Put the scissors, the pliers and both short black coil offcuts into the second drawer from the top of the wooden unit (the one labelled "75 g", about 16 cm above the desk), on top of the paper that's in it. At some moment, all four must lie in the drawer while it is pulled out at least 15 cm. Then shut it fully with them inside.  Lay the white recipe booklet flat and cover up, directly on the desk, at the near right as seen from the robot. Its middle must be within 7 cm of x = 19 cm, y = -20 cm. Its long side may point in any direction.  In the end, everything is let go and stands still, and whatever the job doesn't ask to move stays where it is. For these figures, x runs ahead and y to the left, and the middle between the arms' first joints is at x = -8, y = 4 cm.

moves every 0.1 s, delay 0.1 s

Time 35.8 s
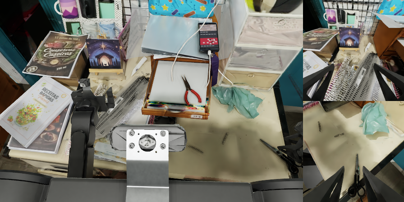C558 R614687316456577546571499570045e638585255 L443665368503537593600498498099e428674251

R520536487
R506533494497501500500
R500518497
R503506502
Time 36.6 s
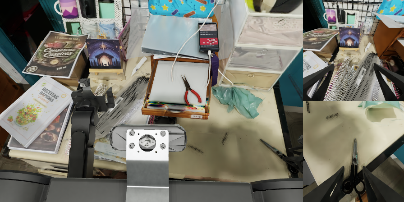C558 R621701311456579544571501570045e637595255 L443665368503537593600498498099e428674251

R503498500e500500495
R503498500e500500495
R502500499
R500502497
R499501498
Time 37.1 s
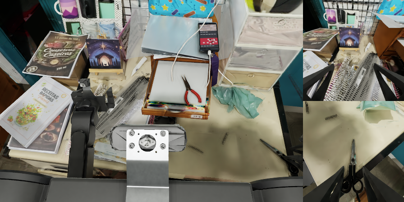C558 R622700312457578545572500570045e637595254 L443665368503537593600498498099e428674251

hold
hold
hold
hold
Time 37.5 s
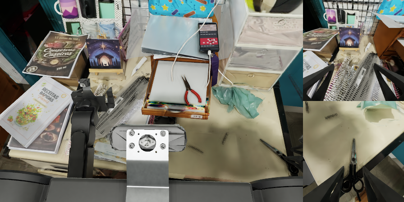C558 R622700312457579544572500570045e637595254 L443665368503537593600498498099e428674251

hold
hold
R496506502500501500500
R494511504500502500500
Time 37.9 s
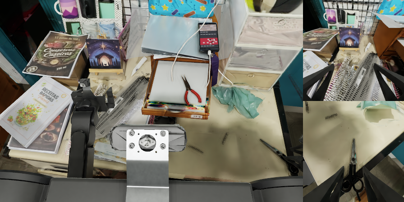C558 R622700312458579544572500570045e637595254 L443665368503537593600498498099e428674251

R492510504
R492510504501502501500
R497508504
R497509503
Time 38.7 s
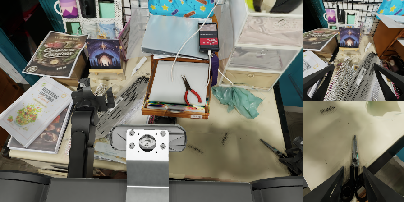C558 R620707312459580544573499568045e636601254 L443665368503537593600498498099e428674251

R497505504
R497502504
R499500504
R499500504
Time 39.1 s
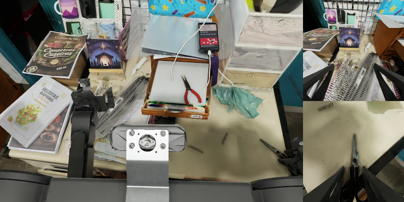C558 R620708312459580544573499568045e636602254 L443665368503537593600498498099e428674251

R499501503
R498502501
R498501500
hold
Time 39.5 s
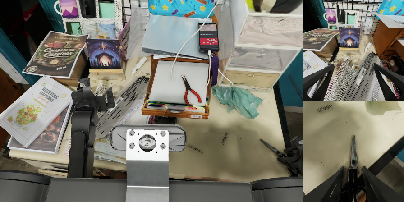C558 R620708313459579545573499568045e636603254 L443665368503537593600498498099e428674251

hold
hold
R500499500500501500460
R500499500500501500460
R499499500500500501469
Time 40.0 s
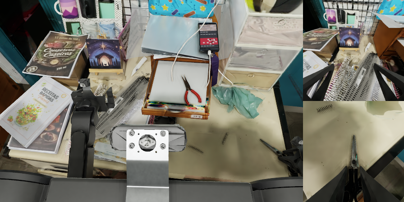C558 R620708313459579545573499568030e636603254 L443665368503537593600498498099e428674251

R500499499500500501474
R501499500500500500474
R501499500500500500474
R500489500
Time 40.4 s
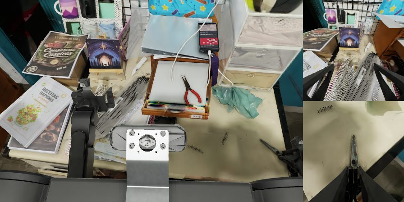C558 R620708313459579545573499568027e636602254 L443665368503537593600498498099e428674251

R499480500
R489465504500502499490
R482457508500504498490
R468452511501501501490
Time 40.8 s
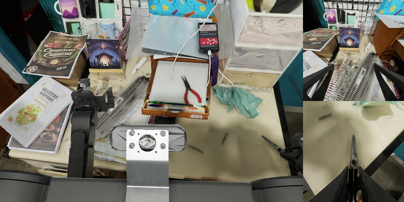C558 R619701314463580547577499563027e637596254 L443665368503537593600498498099e428674251

R463455512501501502490
R470465508500501502490
R476472505
R489484503
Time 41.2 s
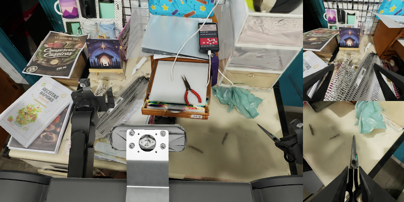C558 R609687319463579549580500560027e638585254 L443665368503537593600498498099e428674251

R495491502
R501495502
R501495502
R501495502
R501495502
R501496502
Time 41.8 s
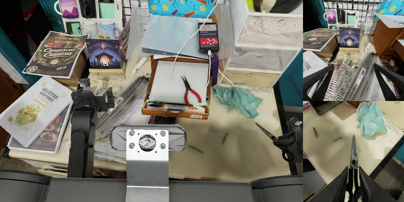C558 R606684319463579548580500561027e638583254 L443665368503537593600498498099e428674251

R500498501
hold
hold
R491495505500502500490
R482490509
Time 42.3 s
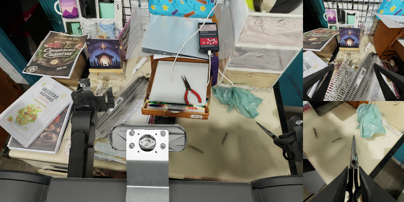C558 R607684320464579549580500560027e638582254 L443665368503537593600498498099e428674251

R463481514501502501490
R453475521502503501490
R438469526503502503490
R430469527503502505490
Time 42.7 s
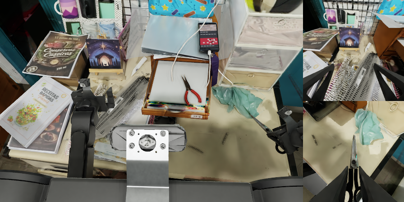C558 R598677326471582549584497554027e638584254 L443665368503537593600498498099e428674251

R425468527503502507490
R428466527503502506490
R430466529504502505490
R431466529505502504490
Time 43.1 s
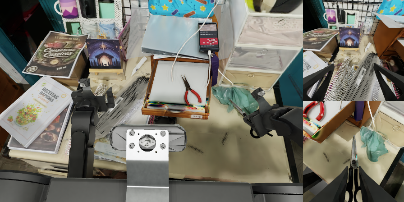C558 R576667336474582551588498548026e635601257 L443665368503537593600498498099e428674251

R430474528504503505490
R430482526503502504490e458568550
R431492524501502504490e451562553
R433497525501504504490
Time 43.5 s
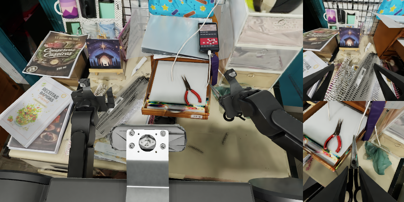C558 R554658348477580555591498541026e624625273 L443665368503537593600498498099e428674251

R439501526501504502490
R440505527500504502490
R442506527500505501490
R440506527500505501490
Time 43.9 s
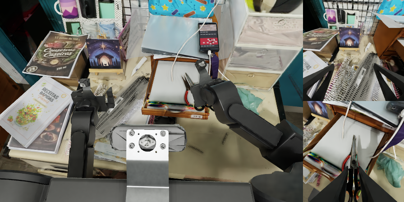C558 R532657358480579558594499534026e605640293 L443665368503537593600498498099e428674251

R442506525500505500490e444504545
R446507524499505500490e447498541
R462511519
R473518514
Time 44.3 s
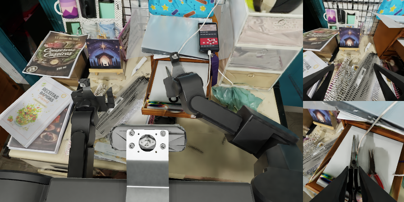C558 R513659367483579559596501527026e587643308 L443665368503537593600498498099e428674251

R485522507
R488524503
R489517498e491502503
R491510497e493499505
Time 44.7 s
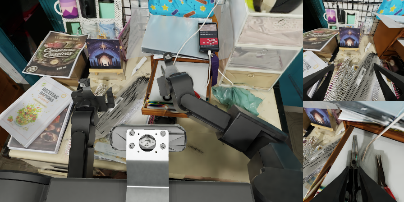C558 R509665371484578560597500525026e582645310 L443665368503537593600498498099e428674251

R493503499
R496498503
R496498503
R496498503
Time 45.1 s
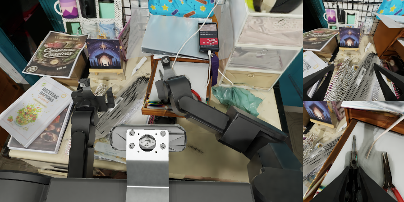C558 R508667370484580558596500526026e581645310 L443665368503537593600498498099e428674251

R496499502
R495499501
R496500500
hold
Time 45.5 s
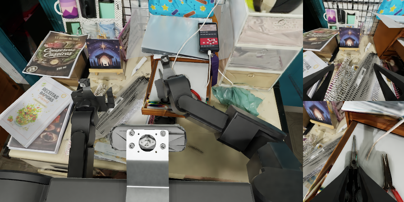C558 R508667370484579559597500526026e581645310 L443665368503537593600498498099e428674251

hold
hold
R500499500501501500514
R500499500501501500509
R499489499500500500508
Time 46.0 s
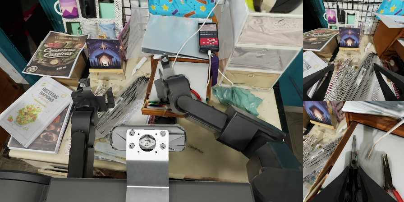C558 R508667371484579559597500526030e580644311 L443665368503537593600498498099e428674251

R500480499
R508475486501494500500e520480507
R516478469500487500500e537479498
R533489451499482497500
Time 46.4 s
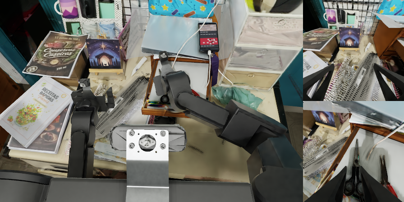C558 R507660367480579558595501531034e583640312 L443665368503537593600498498099e428674251

R542495446498482497500
R537497438497480498500
R536497437497480498500
R537501440498481498500e558471456
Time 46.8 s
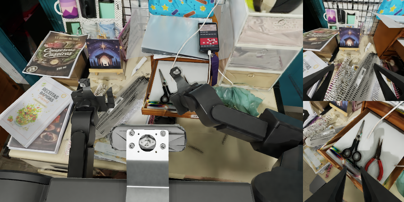C558 R518659347469582547582499557034e604633301 L443665368503537593600498498099e428674251

R538509442498481497500e555468452
R535528445496482496500
R531542450495484497500
R528553456494486496500
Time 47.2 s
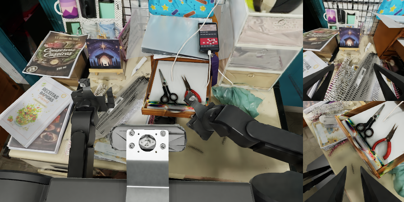C558 R528663326457582537562497578034e622623285 L443665368503537593600498498099e428674251

R530559463495488494500
R529561477496491494500
R527560485496494495500
R523553504498498495500
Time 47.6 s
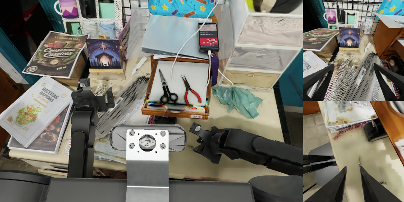C558 R534683314452584525545499589034e627620277 L443665368503537593600498498099e428674251

R519548514497500495500
R512536519499501497500e492515502
R505528518e491516502
R504514512
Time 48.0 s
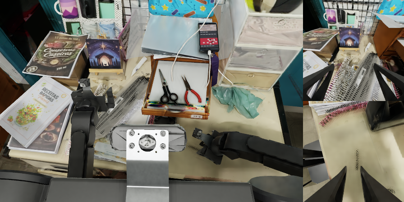C558 R539698318455586522543499590034e625623277 L443665368503537593600498498099e428674251

R505509502
R503503498
R503502498
R503502498
R503502498
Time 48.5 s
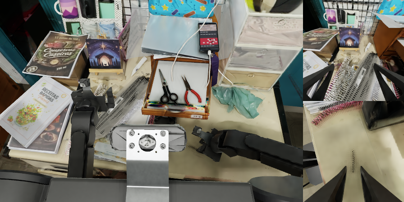C558 R539701320455587523544499590034e624625278 L443665368503537593600498498099e428674251

R503502499
R502501500
R502500501
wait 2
R496505502
R491509504499501500500
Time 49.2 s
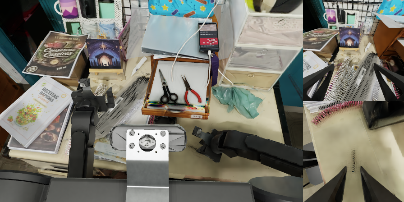C558 R540701320456587523544499590034e623626278 L443665368503537593600498498099e428674251

R489509503
R488508501
R493508500
R495510500
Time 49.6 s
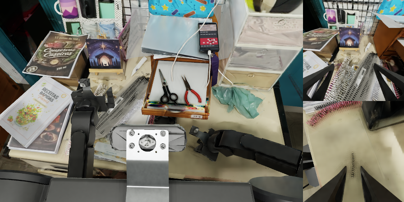C558 R538704322456587523545499589034e622628279 L443665368503537593600498498099e428674251

R494508498
R494508497
R495509497
R496510497
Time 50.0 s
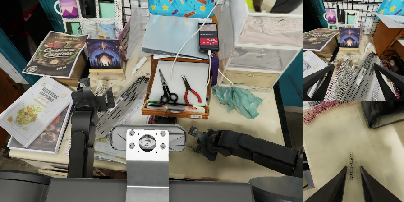C558 R537706322456587523545499589034e621630279 L443665368503537593600498498099e428674251

R496507496
R496504497
R495501497
R495501497
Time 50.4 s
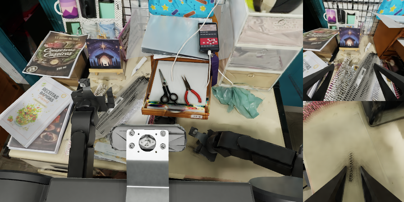C558 R538708322457587523546499589034e620631279 L443665368503537593600498498099e428674251

R495501497
R495501497
R495500498
R498500499
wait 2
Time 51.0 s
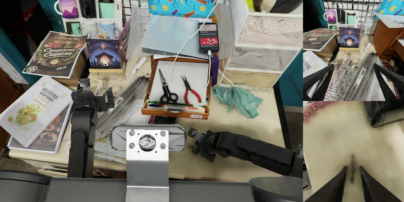C558 R537709322456587523545500589034e620631280 L443665368503537593600498498099e428674251

hold
R499499500500500500472
R500499500500500500472
R499498500500500500485
hold
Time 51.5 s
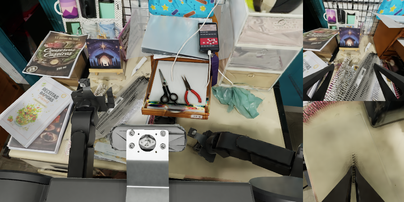C558 R537709322456587523545500589006e620631280 L443665368503537593600498498099e428674251

R500490500
R501481500
R505466494500505501506
R513455493502509500500
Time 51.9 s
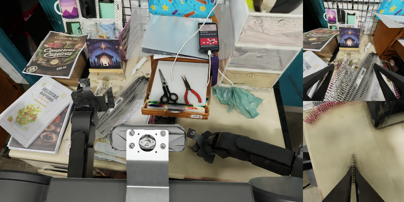C558 R535706320456587521545501589006e620630279 L443665368503537593600498498099e428674251

R518451487502509500500
R514455478499508501500
R509463482500507501500
R507470488501505501500
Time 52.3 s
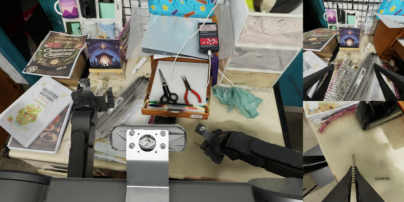C558 R541690316460587528557500582007e627622273 L443665368503537593600498498099e428674251

R505484492
R505492496
R505498499
R505498499
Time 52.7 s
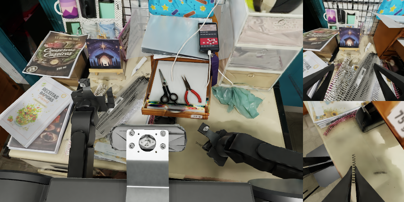C558 R541684314459586530559500581007e629619271 L443665368503537593600498498099e428674251

R505498499
R505498499
R504498500
R502499500
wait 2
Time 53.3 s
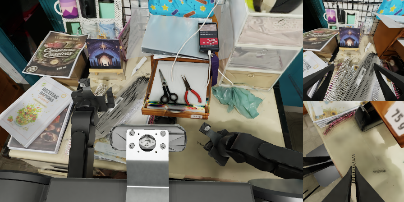C558 R542684314460587530560500580007e629618270 L443665368503537593600498498099e428674251

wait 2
R500490506503504503500
R499480513506509506500
R498466520510514510500
R496457524513516513500
R495452529514518513500
